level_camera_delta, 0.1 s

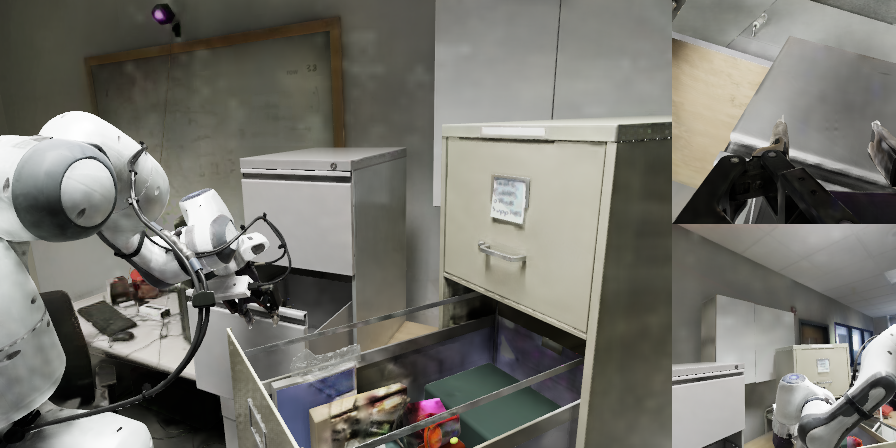R -187 459 964, 29 92 25, -93 21 32, 65. Camera 795, -1 23 97, 100 3 0

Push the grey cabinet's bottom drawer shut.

R505532492507515488499
